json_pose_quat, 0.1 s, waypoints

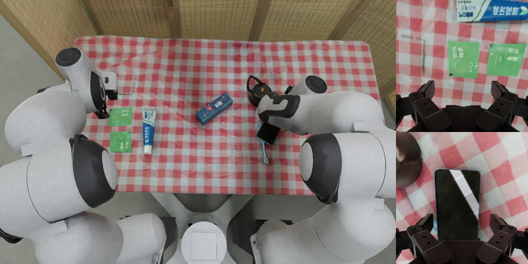R 450 -272 38, -3 9 -100, -49 -87 -6, 85. L 473 400 133, 0 0 -100, -99 -12 0, 85. Camera 69 42 1092, 30 1 -95, 3 -100 0
{"right": {"position": [0.450, -0.272, 0.038], "rotation": [0.040, -0.967, 0.251, 0.024], "gripper": 0.085}, "left": {"position": [0.473, 0.400, 0.133], "rotation": [0.002, -0.748, 0.664, 0.000], "gripper": 0.085}}

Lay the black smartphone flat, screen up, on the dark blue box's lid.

{"right": {"position": [0.459, -0.269, 0.031], "rotation": [0.048, -0.967, 0.251, 0.022]}, "left": {"position": [0.473, 0.401, 0.133], "rotation": [0.001, -0.747, 0.665, 0.001]}}
